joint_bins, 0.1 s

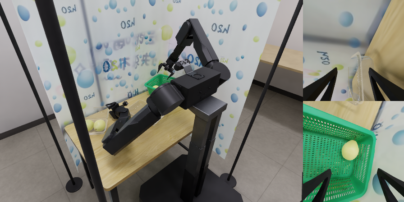R joints 56 163 5 -88 -50 4 -36, 508 -263 180, 25 44 -86, 81 39 44, 93. L joints 29 -37 -58 89 -32 15 -56, 535 249 65, 96 25 -15, -11 -20 -97, 65. Camera -484 703 864, 63 -53 -56, -65 -76 0

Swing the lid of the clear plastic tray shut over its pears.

129 128 128 128 129 127 128 240 128 128 128 128 128 128 128 169
